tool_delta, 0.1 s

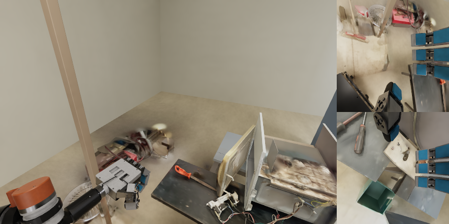R 725 559 346, -6 100 1, -47 -2 -88, 58, tips -99 -58 141, -112 -130 143, -86 -147 140, -57 -161 136. L -124 562 418, -9 99 5, 4 -5 100, 41, tips -100 64 136, -102 120 137, -74 133 135, -44 142 127. Base. Camera 675, 0 43 90, 100 -1 0

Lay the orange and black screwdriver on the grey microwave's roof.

R503509502500501497496t500500500i501501500m501501500r500500500 L500500500t501500500i500500500m500499500r500499500 B500500500
